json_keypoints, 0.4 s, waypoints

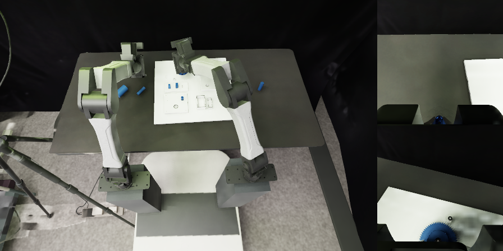R 549 -4 30, 75 20 -63, 26 -97 0, 42. L 515 205 40, 71 -3 -70, -5 -100 0, 10. Camera -192 2 830, 46 -2 -89, -6 -100 -1
{"right": {"points": [458.9, -28.7, 105.2, 541.1, 25.6, 30.0, 557.3, -34.2, 30.0]}, "left": {"points": [429.5, 209.5, 124.6, 513.8, 190.4, 40.1, 515.2, 220.4, 40.0]}}

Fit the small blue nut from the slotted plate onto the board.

{"right": {"points": [444.9, -59.5, 142.0, 530.6, -8.6, 70.3, 544.2, -58.7, 69.8]}, "left": {"points": [427.9, 210.0, 125.0, 512.0, 195.5, 40.1, 513.1, 215.5, 40.1]}}
